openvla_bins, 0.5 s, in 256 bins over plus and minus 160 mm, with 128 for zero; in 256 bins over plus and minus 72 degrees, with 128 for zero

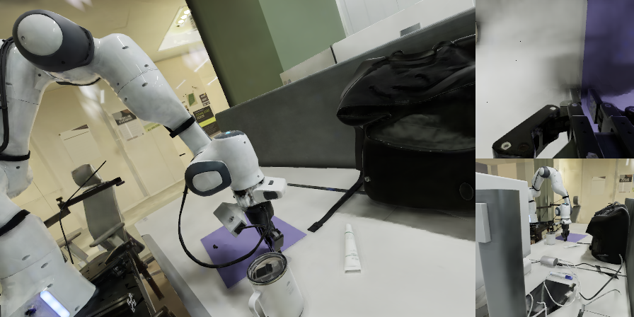R 102 251 649, 36 90 25, -37 -11 92, 16. Camera 415, -38 -90 -21

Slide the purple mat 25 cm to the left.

115 129 140 129 128 129 47
